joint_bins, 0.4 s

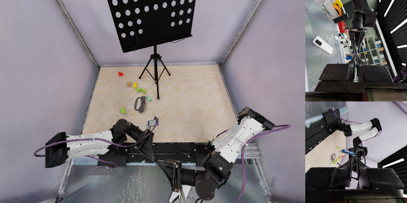R joints 133 61 42 -5 48 -86, -89 8 266, 11 96 -27, -19 29 94, 13. L joints -67 52 16 49 60 -84, -59 40 261, -59 -80 11, -17 26 95, 2. Camera -111 19 860, 48 3 -87, 0 -100 -4

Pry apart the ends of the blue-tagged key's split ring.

128 128 128 129 128 128 40 128 128 128 128 128 128 0
